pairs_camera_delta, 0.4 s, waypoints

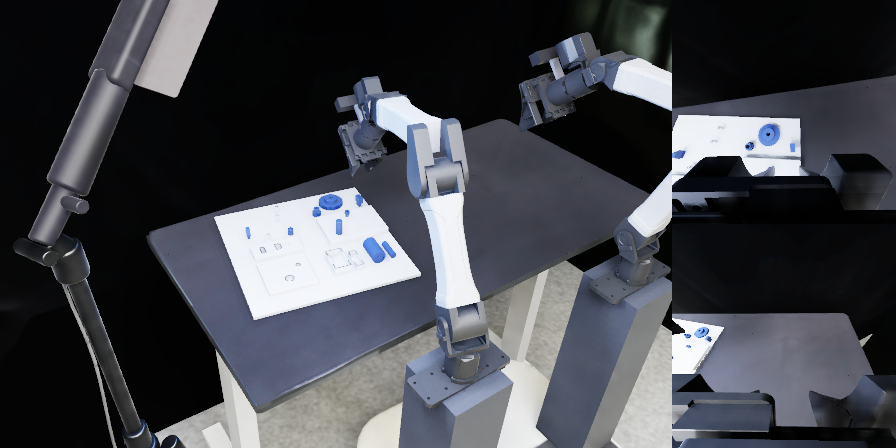R 472 -237 1446, -41 15 90, 84 -32 44, 74. L 58 -130 1469, -26 30 92, 91 -25 33, 36. Camera 886, 0 -81 -58

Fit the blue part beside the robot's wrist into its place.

L: position x=+7 y=+29 z=+46 rotation rx=-5.9 ry=+1.8 rz=-1.6 grip=-1
